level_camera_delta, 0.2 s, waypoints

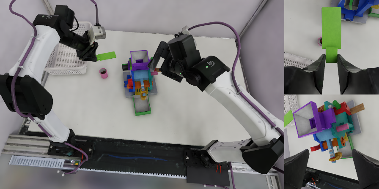R 78 558 406, -28 66 70, 86 49 -12, 85. L -201 612 506, 60 76 23, 33 3 -94, 22. Camera 829, 1 89 46, 100 -1 0

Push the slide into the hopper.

R500500500500500500501 L522504467499518490478
